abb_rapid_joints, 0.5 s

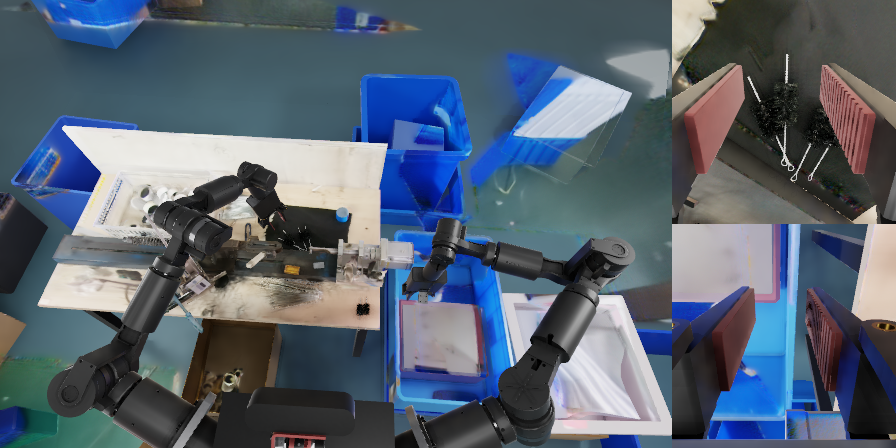R joints -17 30 25 -113 84 85 -105, 395 -289 134, 11 0 -99, 0 100 0, 32. L joints -31 85 -106 53 -3 52 -70, 672 201 86, 13 -13 -98, 70 -69 19, 47. Camera -89 -45 1320, 53 2 -85, 6 -100 2
T_ROB_R: MoveAbsJ [-17.1,30.1,24.8,-113.4,84.4,84.7,-104.5], vmax, fine, tool0;
T_ROB_R: g_MoveTo 31.6;
T_ROB_L: MoveAbsJ [-31.2,85.1,-106.0,52.9,-2.7,51.7,-70.3], vmax, fine, tool0;
T_ROB_L: g_MoveTo 47.1;

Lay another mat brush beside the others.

T_ROB_L: MoveAbsJ [-27.1,85.9,-106.9,48.7,-2.3,51.6,-70.1], vmax, fine, tool0;
T_ROB_L: g_MoveTo 49.0;
